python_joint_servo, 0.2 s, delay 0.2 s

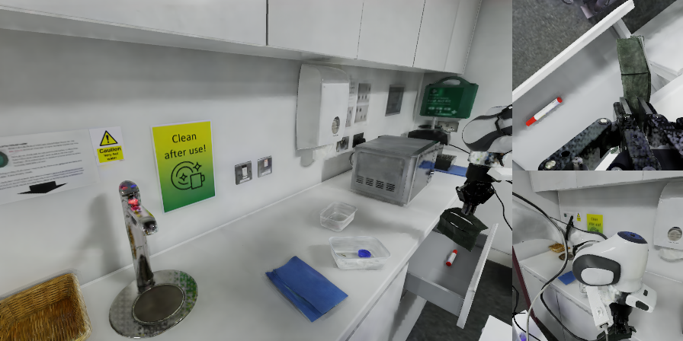R joints -1 -13 -51 -128 -6 116 -16, 296 -382 141, 2 8 -100, 53 85 7, 12. Camera 141 643 539, 75 -58 -32, -61 -79 0
arm.servo_j([-0.013, -0.228, -0.889, -2.230, -0.107, 2.023, -0.287])
arm.gripper.move(0.012)

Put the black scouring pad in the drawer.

arm.servo_j([0.008, -0.094, -0.941, -2.319, 0.021, 2.225, -0.423])
arm.gripper.move(0.000)
